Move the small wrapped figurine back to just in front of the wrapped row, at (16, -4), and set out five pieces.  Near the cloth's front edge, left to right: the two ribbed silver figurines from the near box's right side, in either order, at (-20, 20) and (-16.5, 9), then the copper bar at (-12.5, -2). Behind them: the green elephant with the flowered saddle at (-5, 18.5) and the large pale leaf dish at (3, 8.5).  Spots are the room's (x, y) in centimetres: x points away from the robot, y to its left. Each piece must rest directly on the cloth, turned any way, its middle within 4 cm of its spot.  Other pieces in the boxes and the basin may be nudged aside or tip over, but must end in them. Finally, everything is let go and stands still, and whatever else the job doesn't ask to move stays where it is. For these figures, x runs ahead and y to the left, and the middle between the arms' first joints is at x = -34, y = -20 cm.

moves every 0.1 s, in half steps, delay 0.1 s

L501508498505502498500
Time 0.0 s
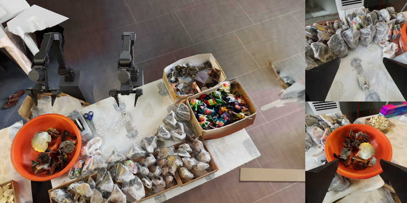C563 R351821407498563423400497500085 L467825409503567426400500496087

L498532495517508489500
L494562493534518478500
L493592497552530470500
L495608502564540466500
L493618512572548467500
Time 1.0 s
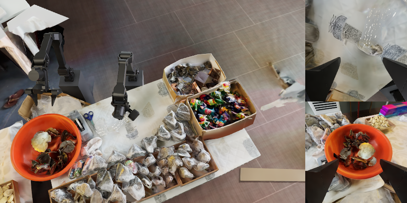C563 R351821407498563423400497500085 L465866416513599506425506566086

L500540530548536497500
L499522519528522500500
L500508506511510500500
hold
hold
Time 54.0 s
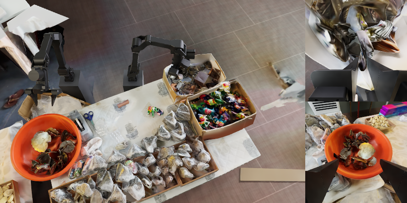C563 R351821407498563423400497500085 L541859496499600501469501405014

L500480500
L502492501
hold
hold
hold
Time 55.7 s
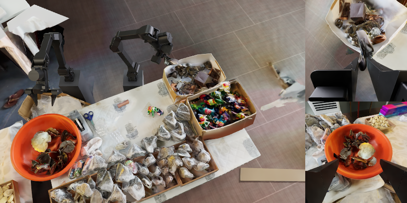C563 R351821407498563423400497500085 L525822499545589512457533416013

hold
hold
hold
L500504496498500499490
L493518478489500500490
L483536453480500503490
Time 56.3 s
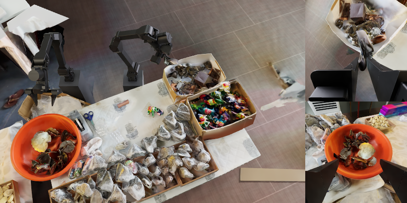C563 R351821407498563423400497500085 L524822498545588511456533416013

L473552430470502506490
L459568416462502511490
L444580409458502516490
L429590405457502522490
L416596411457502529490
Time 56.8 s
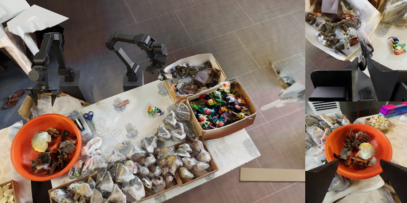C563 R351821407498563423400497500085 L514838479538591485454504411013

L405596422461500535490
L399594434466500539490
L400586448471502538490
L409578464477500538490
L422564475484502532490
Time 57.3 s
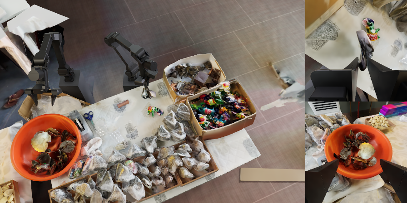C563 R351821407498563423400497500085 L491861462510590457460465416013

L439548486490500526490
L462528492494500515490
L484512498498500506490
L496502500
L500500500
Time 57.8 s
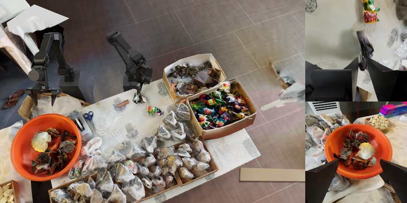C563 R351821407498563423400497500085 L480869459497587452466454418013

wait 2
L500510500
L500518500
L501516498
L500512500
L500506500500500500540
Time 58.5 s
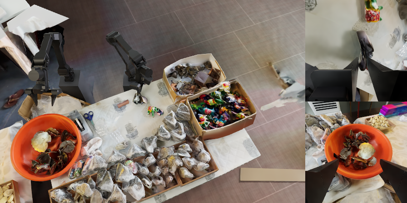C563 R351821407498563423400497500085 L480872459497587452466454418013

L500502500500500500540
L501500498498500499540
L500500500500500500540
L500500500500500500524
L500500500499500502513
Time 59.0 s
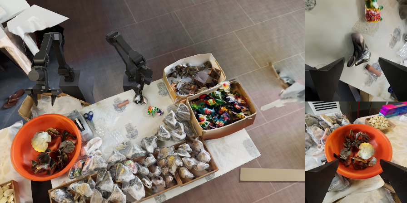C563 R351821407498563423400497500085 L480873459497587451466453418077

hold
hold
hold
hold
hold
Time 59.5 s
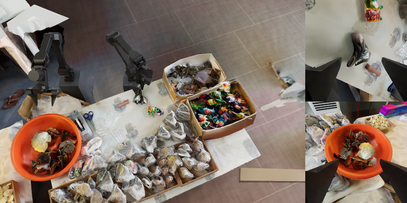C563 R351821407498563423400497500085 L480873459497587451466453418082

L500490506
L500478511
L500474511
L500472511
L500472511
L500472513
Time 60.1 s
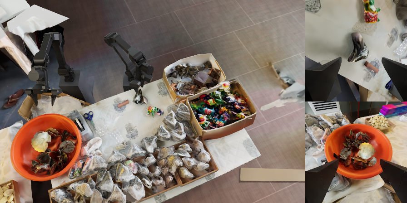C563 R351821407498563423400497500085 L480867462496587452467453418082

L500478506
L499482502
L500492500
L500496500
hold
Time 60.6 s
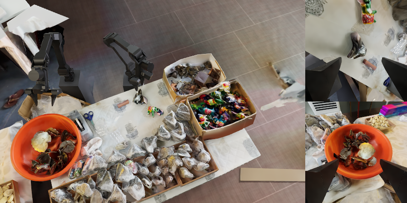C563 R351821407498563423400497500085 L480863463497587451466453418082

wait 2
L511494498501496498500
L545478500506486496500
L589458501510474491500
L626448511514462490500
L650448528519458490500
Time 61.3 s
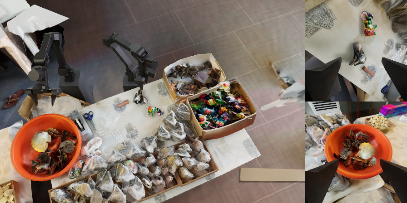C563 R351821407498563423400497500085 L492857463506589455475458413082

L658456544520458493500
L652464557517462494500
L622478561517468496500
L576488543510480497500
L530496518504492500500
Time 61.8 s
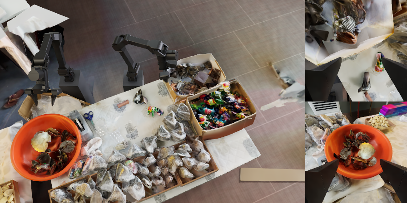C563 R351821407498563423400497500085 L526849475521594474503473404082

L505500504
hold
hold
hold
L519508501503502503500
L553530507507508511500
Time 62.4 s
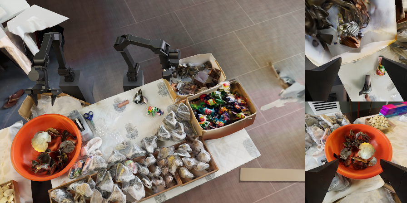C563 R351821407498563423400497500085 L529850476521595476505474404082

L562538511508510514500
L536524507504506508500
L508506501
hold
hold
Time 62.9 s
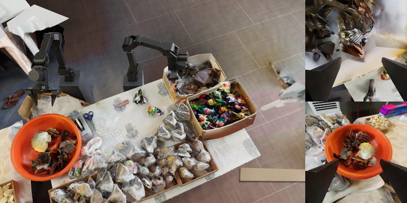C563 R351821407498563423400497500085 L537855478514597478502478403082

hold
L508504501502506501500
L525520501509520505500
L544538502515536512500
L554554505515546516500
L547556505513546518500
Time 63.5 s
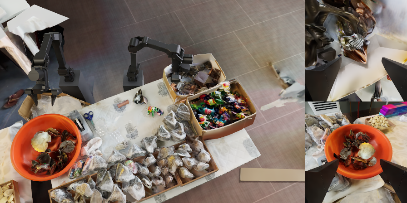C563 R351821407498563423400497500085 L543860478505598482487483402082

L531540503506532513500
L515516501502514505500
L504504500
hold
hold
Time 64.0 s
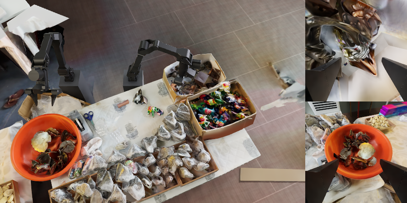C563 R351821407498563423400497500085 L548867479494599486470485406082

hold
L499514502
L501524503500496500500
L502530501
L502526501
L502528501500496500500
L502530501
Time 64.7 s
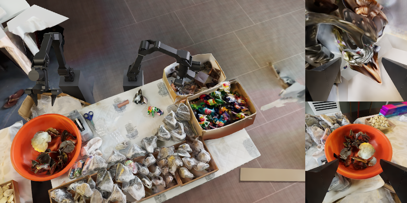C563 R351821407498563423400497500085 L548872479495599486472485405082

L500532500
L502526501500498500500
L500520500
L500514500
L500510500500500500460
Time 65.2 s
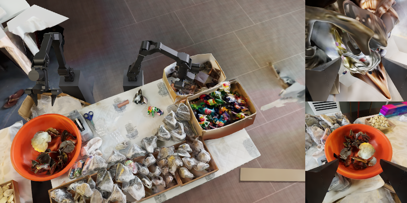C563 R351821407498563423400497500085 L549879479495599486474485404082

L500504500500500500460
L500500500500500500460
L500500500500500500460
L501500498500500500460
L499500497500500500460
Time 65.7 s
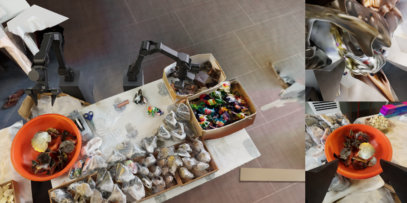C563 R351821407498563423400497500085 L549880479495599486475486404063

L500488500
L499476502
L500472500
L497470501
L499470502
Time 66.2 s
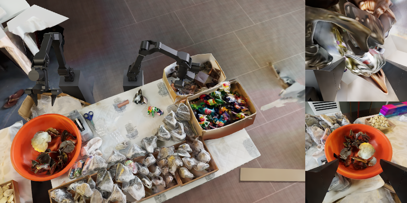C563 R351821407498563423400497500085 L548876479495599486475486404063

L499472502
L499474502
L497472503
L497472503
L497472503
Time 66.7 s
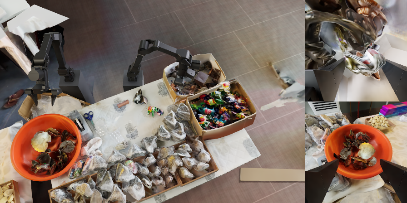C563 R351821407498563423400497500085 L548869480495599486475486404063

L497470503
L497472503
L499484504
L501494503
hold
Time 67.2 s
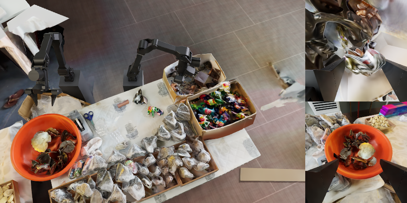C563 R351821407498563423400497500085 L547864480495599486475486404063

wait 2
L497492497501502496490
L488476487506508489490
L474456473512514479490
L462434464516520468490
L450420462515522459490
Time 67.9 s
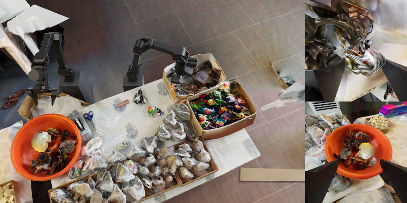C563 R351821407498563423400497500085 L544857476504600491467493406063

L439412464514524452490
L430410470509524448490
L429412480505520446490
L431420491500518449490
L436430500493516455490
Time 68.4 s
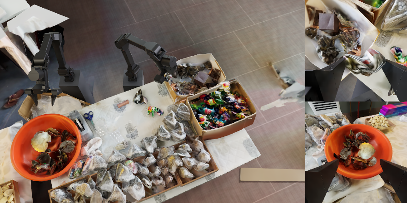C563 R351821407498563423400497500085 L528835469544589495451519415063

L447444506491512462490
L459460506492508471490
L476476506496504483490
L492492504498502493490
hold
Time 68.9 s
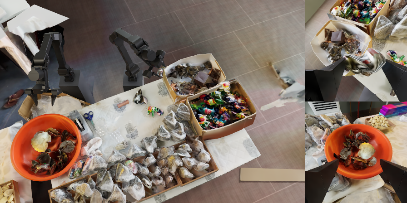C563 R351821407498563423400497500085 L518824469565575486450527418063

hold
hold
hold
L502516494498496506490
L505562481494490521490
L504620467490482539490
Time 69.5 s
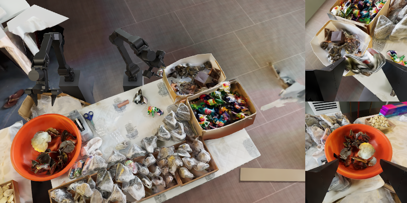C563 R351821407498563423400497500085 L519827469564576486451526417063

L494670464485472556490
L478694474484460566490
L459694491485454569490
L445670505489454562490
L440632512494460551490
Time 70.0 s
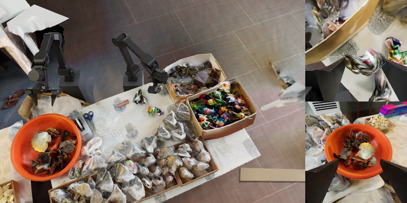C563 R351821407498563423400497500085 L513869464523597489475495403063

L458580510496474533490
L482532504499490515490
L496506500
hold
hold
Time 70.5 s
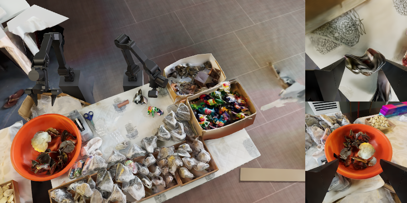C563 R351821407498563423400497500085 L506883465506599489492489401063

hold
L500510500
L500518500
L500518500
L500512500
L502506501498500499519
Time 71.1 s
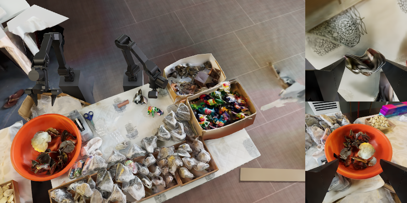C563 R351821407498563423400497500085 L506885465506599489492489401063

L500502500500500500519
L500500500500500500518
hold
hold
hold
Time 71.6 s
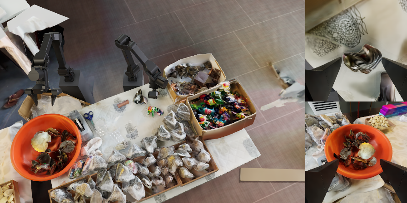C563 R351821407498563423400497500085 L506886465506599489491489401082

hold
L500488500
L500476500
L501470498
L501468498
L503480499
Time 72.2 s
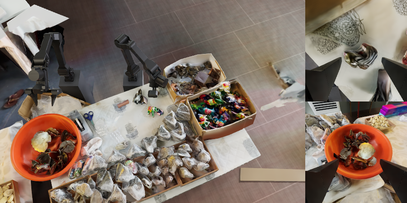C563 R351821407498563423400497500085 L506882465506599489491489401082

L500480500
L500476500
L501468498
L500468500
L500480500
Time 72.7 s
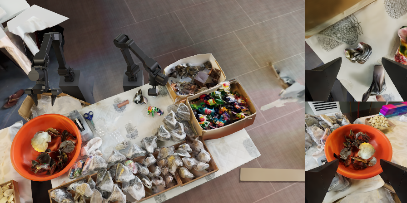C563 R351821407498563423400497500085 L506876465506599489491489401082

L500492500
hold
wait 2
L504492495499506497500
L509466482497522490500
L515432467495540479500
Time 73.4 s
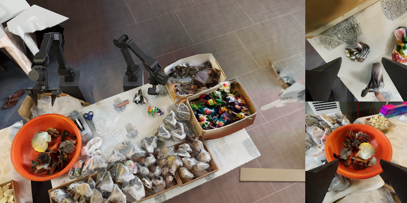C563 R351821407498563423400497500085 L506873464507599488489489401082

L515404459492556469500
L509388459494566466500
L499382463494568464500
L492390469496562466500
L491410479498548471500
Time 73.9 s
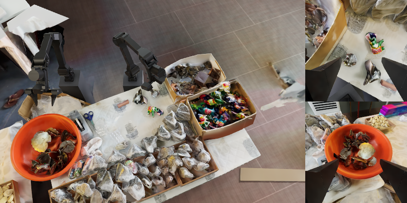C563 R351821407498563423400497500085 L508848455523594475439494421082

L492442488499530480500
L495476496499512491500
L498496499
hold
hold
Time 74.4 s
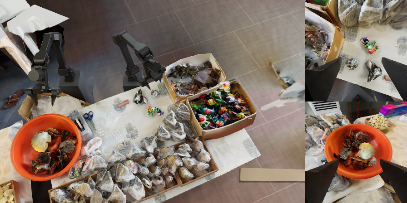C563 R351821407498563423400497500085 L507838453528591470425501433082

hold
R500500496
R499502485503496503500
R499504470508490507500
R498508454513484511500
R496512443515480512500
R492520431516478515500
R490530424516476515500
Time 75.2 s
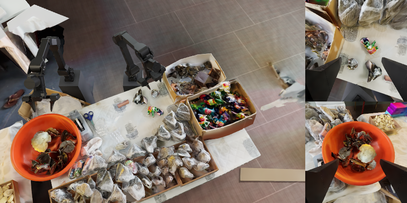C563 R350823397502570429401491488085 L507838453528591470425501433082

R486540418518472513500
R483550415519470511500
R478558417517470511500
R478568421515470510500
R478574428514470507500
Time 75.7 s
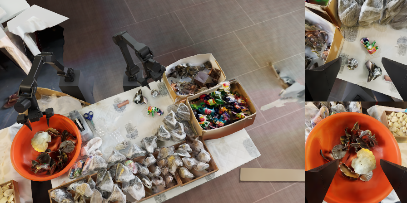C563 R346836376510581442409485463085 L507838453528591470425501433082

R477574436513472505500
R477574447512474502500
R480570456510476502500
R482562468508482501500
R487546478504486501500
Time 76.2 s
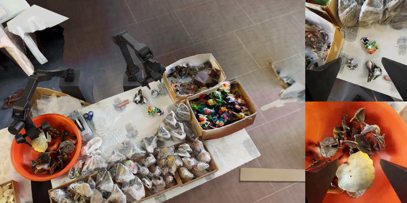C563 R340854363520587454420488441085 L507838453528591470425501433082

R493526489502492501500
R498508495
hold
hold
hold
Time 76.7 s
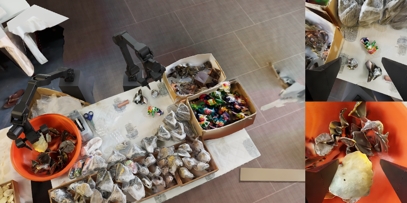C563 R338859360522587457423488437085 L507838453528591470425501433082

hold
R501512498
R501524498504498500500
R501532496
R501518496
R501518496502500501500
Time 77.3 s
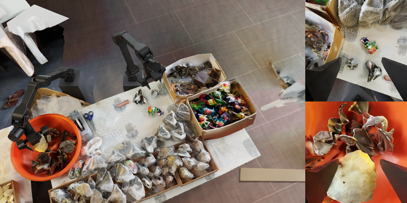C563 R338863360523588459423490437085 L507838453528591470425501433082

R501524496504500500500
R501530496
R501518496
R501512498
R500512500502500501500
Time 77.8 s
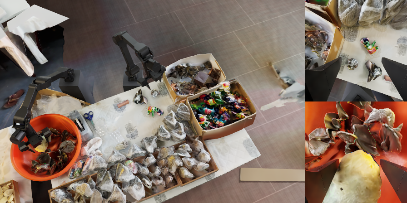C563 R339868359523589461423491436085 L507838453528591470425501433082

R500508500504500501460
R498504499502500501460
R500504500500500500460
R499502502500500500460
R497502501502500501460
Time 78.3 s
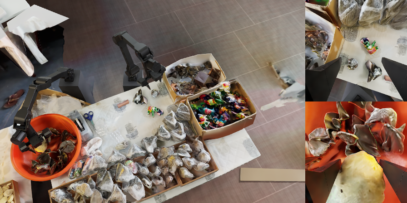C563 R339869359523589461424492436076 L507838453528591470425501433082

R500502500500500500460
R497490501
R499478502496500500490
R499468502494500500490
R499470502
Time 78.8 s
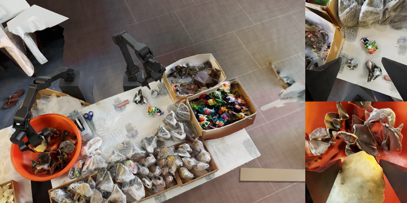C563 R339867360523589460423491436076 L507838453528591470425501433082

R499470504496500500490
R498470506496498500490
R500468506496498500490
R499470504
R501480503
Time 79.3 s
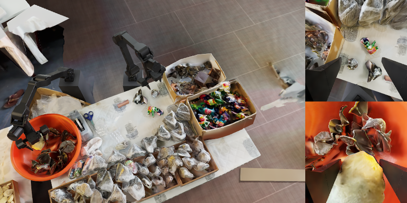C563 R338861360523588458424489436075 L507838453528591470425501433082

R500492500
hold
hold
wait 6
R529480507499500497490
R605432529497498490490
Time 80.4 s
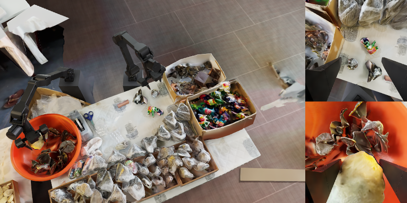C563 R339858361523587457424489436075 L507838453528591470425501433082

R691382567496496482490
R735352614499494474490
R726354649502494471490
R676382651504494474490
R602426609504496482490
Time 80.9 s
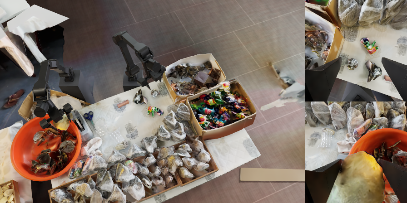C563 R386828384539581457425501433075 L507838453528591470425501433082

R537474548503498493490
R505498508
hold
hold
hold
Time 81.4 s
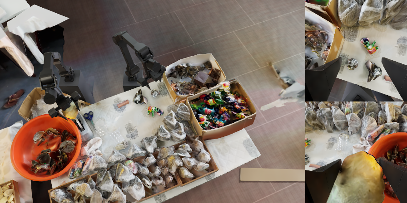C563 R394821394544580459426506433075 L507838453528591470425501433082

hold
R509506493
R543526476499500502490
R592552455499498504490
R643580444496496505490
R681602450494496504490
R711620472493496502490
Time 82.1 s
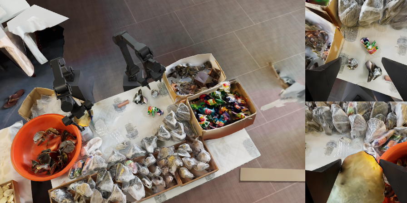C563 R416834385543580458428502431075 L507838453528591470425501433082

R727632499492496499490
R727638532491496496490
R709632559491496496490
R674618572491498495490
R629590566494500493490
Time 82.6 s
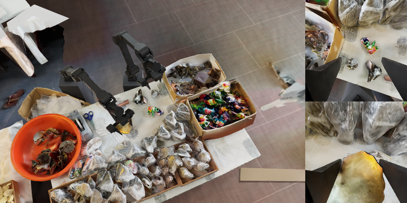C563 R469868391545577454431497428075 L507838453528591470425501433082

R576556543495500496490
R529522515
R504502501
hold
hold
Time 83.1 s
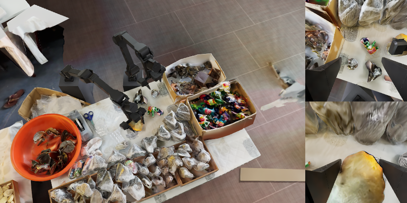C563 R482878399546574452431497428075 L507838453528591470425501433082

hold
hold
R500508500
R500518500
R500518500
R500512500
